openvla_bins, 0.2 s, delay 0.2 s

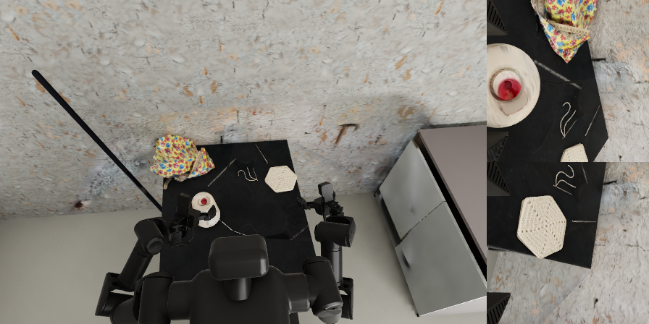R 300 139 1381, -27 -27 92, 94 -30 19, 108. L -182 181 1336, 24 -28 93, 96 24 -18, 108. Camera 1360, -2 -56 -83

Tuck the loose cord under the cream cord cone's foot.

128 128 128 128 128 128 255 130 127 133 128 128 128 255
